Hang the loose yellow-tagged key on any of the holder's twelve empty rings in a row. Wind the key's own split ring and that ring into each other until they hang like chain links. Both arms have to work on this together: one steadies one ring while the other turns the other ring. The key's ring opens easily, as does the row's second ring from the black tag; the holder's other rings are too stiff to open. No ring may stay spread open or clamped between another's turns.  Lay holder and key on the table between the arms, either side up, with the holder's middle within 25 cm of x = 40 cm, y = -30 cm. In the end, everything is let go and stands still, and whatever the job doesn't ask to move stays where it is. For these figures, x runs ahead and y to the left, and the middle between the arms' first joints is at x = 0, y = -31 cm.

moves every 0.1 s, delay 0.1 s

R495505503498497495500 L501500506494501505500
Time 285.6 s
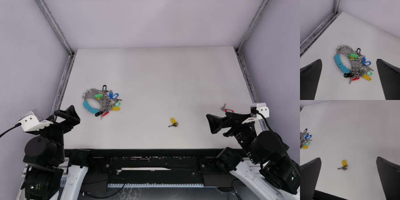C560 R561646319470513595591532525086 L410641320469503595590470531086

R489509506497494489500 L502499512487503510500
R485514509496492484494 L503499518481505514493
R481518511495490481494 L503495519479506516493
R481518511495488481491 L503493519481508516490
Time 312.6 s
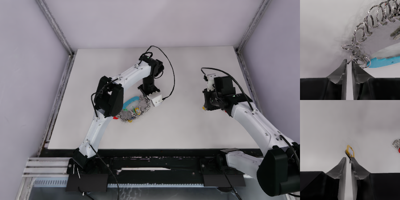C560 R564685349488581557598499521004 L489705373500598478416488447004

R492487512508500504498 L503510502
R492487511507500504498 L503509502
R491488511507500505498 L502508502
R492489509506500505498 L501506501
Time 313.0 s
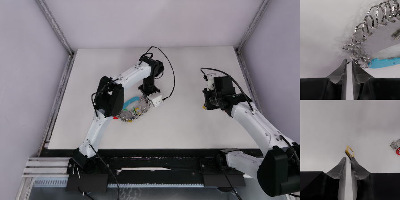C560 R564685350489580559598498521004 L490706373501598478415489448004

R493491507505500504498 L500503501
R495494505503500504498
R496497502
R497499500
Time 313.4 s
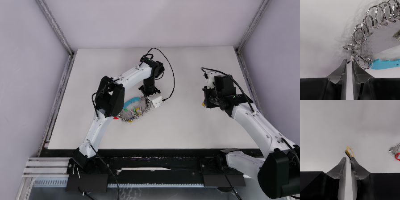C560 R563682352488577563598499521004 L491707373501598479414490449005

hold
hold
hold
hold
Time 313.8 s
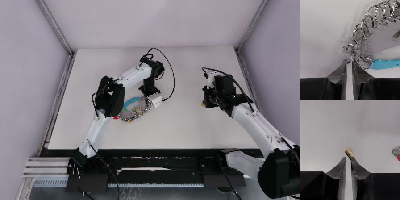C560 R562682352486576563598501521004 L491707373501598479414490449005

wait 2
L499501500499500501509
L499503499
L499504499499500501514
L499502500
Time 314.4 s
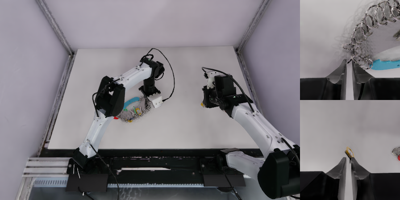C560 R562682352486576563598501521004 L491709373501598478414489450006

L499499499
L499498499500500500493
L498497500
L497496500500500500504
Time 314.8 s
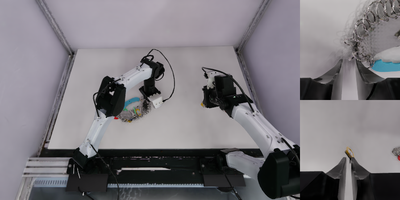C560 R562682352486576563598501521004 L491710374501598479414490450014

L496490500499499501507
L496484500499499501505
L495478500
L495473499
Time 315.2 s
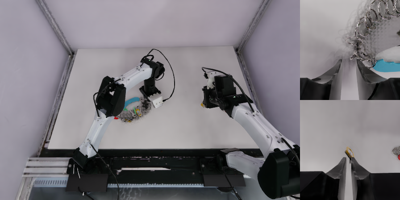C560 R562682352486577563598501521004 L491709374501598479414491450018

L493476496501492502500
L493481493502485502500
L492484492504479503500
L495479494508475502500
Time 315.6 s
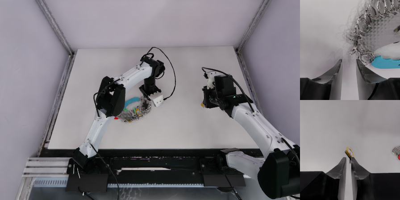C560 R562682352486577563598501521004 L491708374501598478417488445018

L501470499512473500500
L503468500514472499500
L502470501515471500500
L500473502515471501500
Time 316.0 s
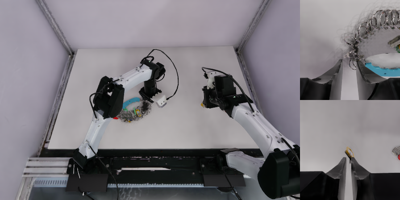C560 R562682352486577563598501521004 L490707371503599483431490428018

L500474503515471501500
L500474503515471501500
L500473503515470500500
L500472503515470500500
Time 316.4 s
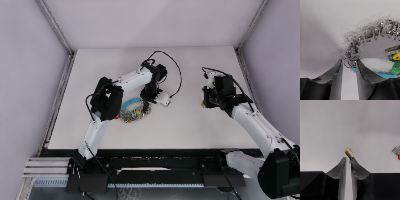C560 R562682352486577563598501521004 L490706369502600494453495412018

L500472503515470500500
L500472503515470500500
L499472503516470500500
L498472503516470500500
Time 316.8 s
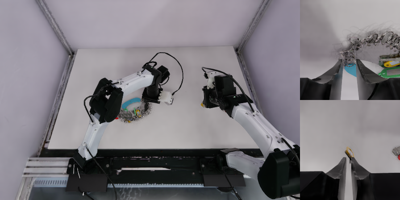C560 R562682352486577563598501521004 L490705368501600501473501404018

L498472505514477500500
L498473507512484499500
L498474508510490499500
L498475508509493498500
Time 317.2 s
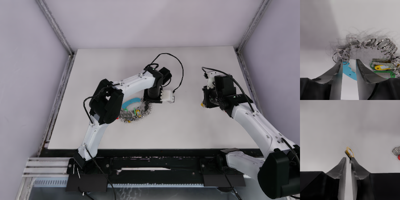C560 R562682352486577563598501521004 L489705366498600507491506401018

L498475507508495498500
L498475507508496498500
L499476507507497498500
L499483505505498499500
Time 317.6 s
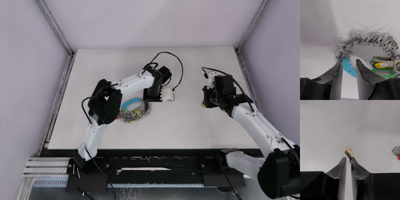C560 R562682352486577563598501521004 L489700368499599512495512401018

L499493503
L500502501
L500504500
L501504499
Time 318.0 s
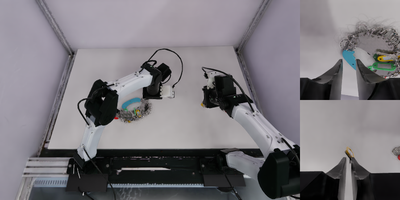C560 R562682352486577563598501521004 L489697369499599515496515401018

L501504499
L501504499
L501504499
L501504500
L501504500
L501504500
L501503500
L501502500
hold
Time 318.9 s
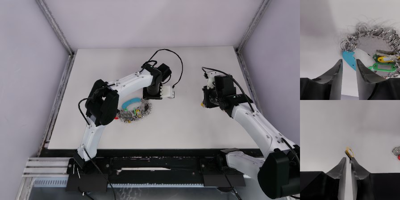C560 R562682352486577563598501521004 L489698369499599514496514401018

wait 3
L499499499501495495500
L498498498502489490500
L496498497503484486500
L496493496504480482500
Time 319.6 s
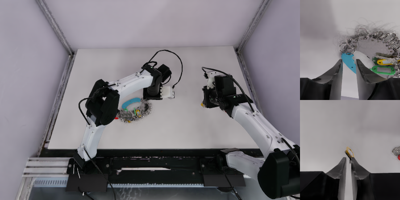C560 R562682352486577563598501521004 L489700368500599514499514401018

L500485500507479479500
L502481504508477477500
L502483505508477476500
L502487504507477477500
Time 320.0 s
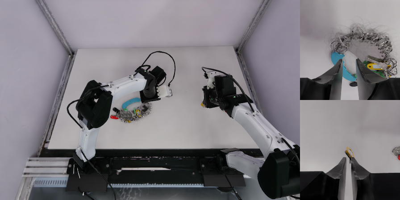C560 R562682352486577563598501521004 L487700365509598518518516403018

L502490503507477477495
L503489504507477477495
L503489504508477476500
L503487505508477475500
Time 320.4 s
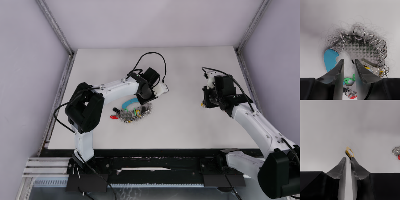C560 R562682352486577563598501521004 L485701363520594526542516411014

L503488506508477475500
L504488507509478475500
L505489508509478475500
L505489508509478476500
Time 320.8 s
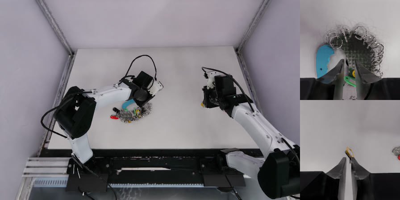C560 R562682352486577563598501521004 L484702361528590535559512420014

L504488508509477475500
L504487509509477475500
L503486511509482480500
L504484513508488485500
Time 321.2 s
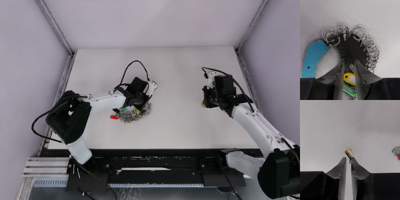C560 R562682352486577563598501521004 L484704359534583543574504433014

L504483514507492489500
L501485511506495492500
L499487509505496494500
L498488508505497495500
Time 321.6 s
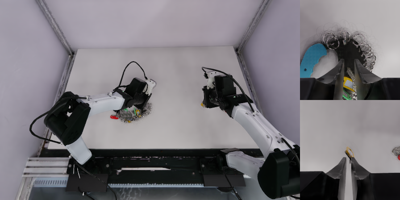C560 R562682352486577563598501521004 L485703361537580547579500438014

L498489507505497496500
L499492504504498497500
L500497502
hold
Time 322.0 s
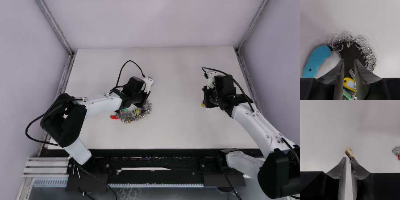C560 R562682352486577563598501521004 L485699362540576552580499440014

L499503500
L499503500
L499503499
L499503499
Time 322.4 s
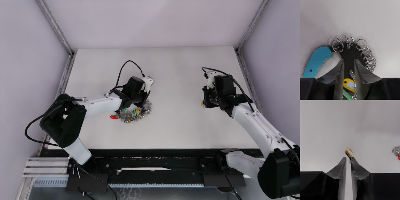C560 R562682352486577563598501521004 L485699363540575553580500440014

L499503499
L499503498
L500503498
L499503498
L499503499
L499503499
L500502499
L500502499
L499502499
L499502499
L499502499
L501505500505501496500
L501507501512500491500
L503508503518501486495
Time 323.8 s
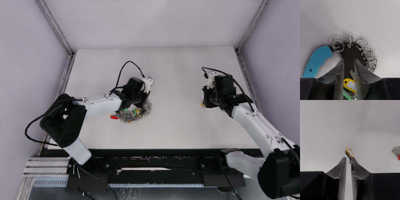C560 R562682352486577563598501521004 L484703361540575553580500440014

L508498510524500482495
L516483520529500477500
L500500500500500500500
L500500500500500500500
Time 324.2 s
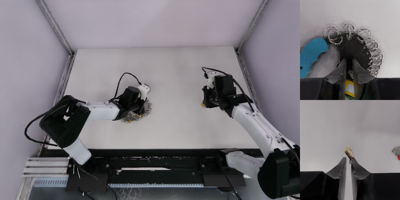C560 R562682352486577563598501521004 L483707360544567559580499440007

L498502497493500506500
L498502497496500503500
L499501499498500502500
L498501499498500502500
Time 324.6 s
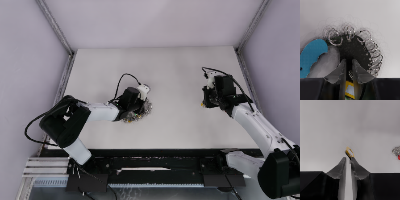C560 R562682352486577563598501521004 L483707359544568558580499440007

L499501499498500502500
L499501499498500502500
L499501499
L499501499
hold
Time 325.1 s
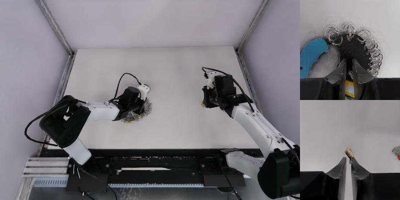C560 R562682352486577563598501521004 L482707359543570557580499441007

hold
hold
L500496500
L500491501
L501486502
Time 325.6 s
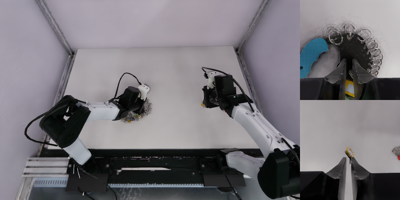C560 R562682352486577563598501521004 L482707359542571557580499441007

L501481503
L504481505504500496500
L506480507509500493500
L509479511513500490500
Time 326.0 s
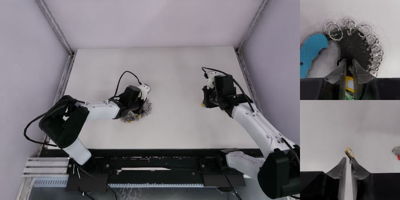C560 R562682352486577563598501521004 L481707358540574554580500441007

L511479512516501488500
L511478514518500486500
L513477516519501486500
L513477516519501486500
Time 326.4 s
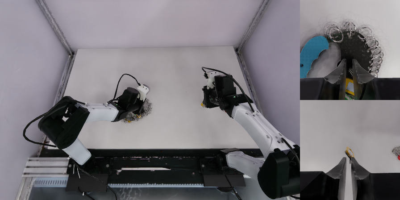C560 R562682352486577563598501521004 L482707359544568559581500441007

L513476516519501485500
L513477516519501485500
L513479516519501486500
L512482513516501488500
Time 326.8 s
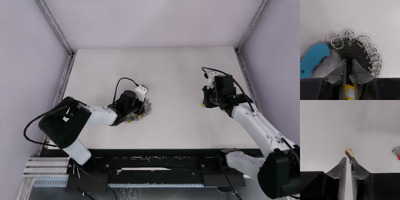C560 R562682352486577563598501521004 L483706361549557566581499441007

L511483512513501490500
L509484511511501492500
L508485510509501493500
L507489508508501495500
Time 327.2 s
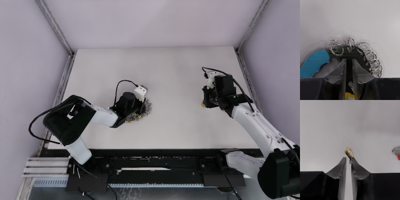C560 R562682352486577563598501521004 L485706363551551569581499441007

L507491507507501495500
L507491507507501495500
L507491508507501495500
L507491509508501495500
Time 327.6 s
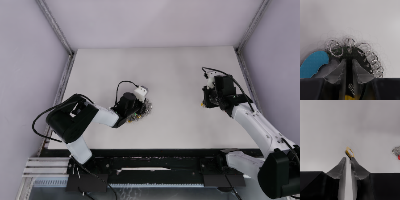C560 R562682352486577563598501521004 L485707363551551569581499441007

L507492508507501495500
L507492507506501496500
L505492505505501496500
L504492504505501497500
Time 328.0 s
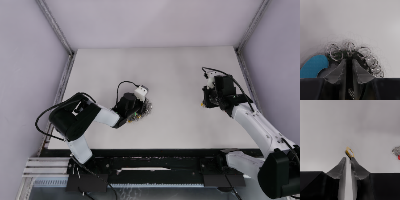C560 R562682352486577563598501521004 L486707364552548570581499441007

L504492504505501497500
L504492504505501497500
L504492503504501497500
L503492503504501498500
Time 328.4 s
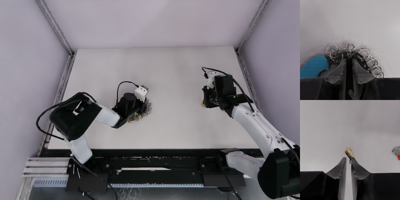C560 R562682352486577563598501521004 L486707365553547571581499441007

L503493502503501498500
L502495501
L501497500
hold
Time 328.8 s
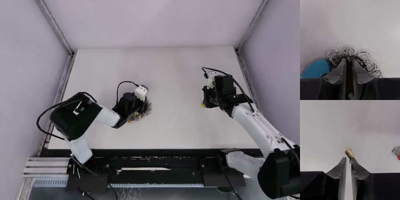C560 R562682352486577563598501521004 L487705366553544572580499441007

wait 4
L501500501
L502501503
L503502504
L504503505
L505503507
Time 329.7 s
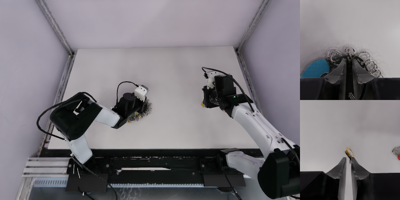C560 R562682352486577563598501521004 L487706366553545572580500441007

L505501509
L507498511
L507498510
L507499510
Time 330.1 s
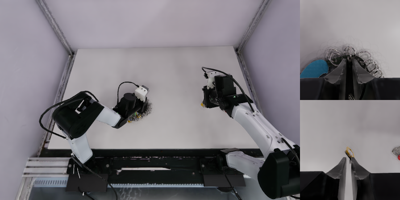C560 R562682352486577563598501521004 L487707366553545572580500441007

L507499510
L506499509
L506499507
L505499505500500500506
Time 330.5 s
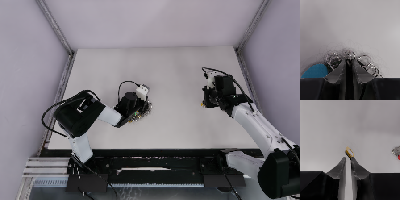C560 R562682352486577563598501521004 L488707367553545572580500441007

L506499504500500500506
L506499504500500500509
L506499504500500500505
L506500504500500500508
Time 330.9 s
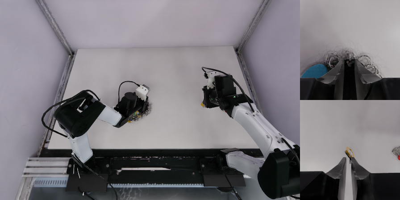C560 R562682352486577563598501521004 L488707367553544572580500441015

L506500503500500500505
L506500503
L506500503
L506500503
